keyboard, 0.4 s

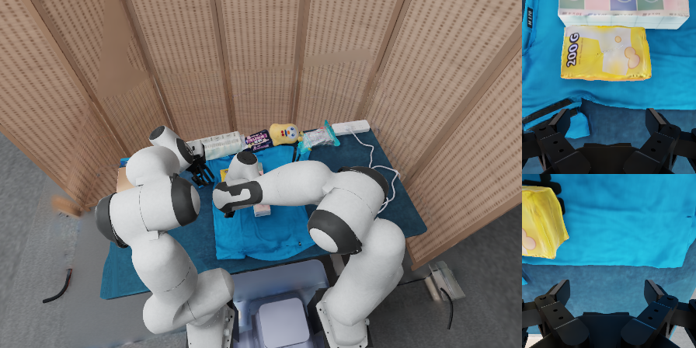R -170 1037 541, -33 94 -6, 17 0 -98, 85. L -270 1028 690, 34 94 6, 19 0 -98, 85. Camera 1186, -2 83 56, 100 2 0

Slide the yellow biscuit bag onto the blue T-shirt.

-
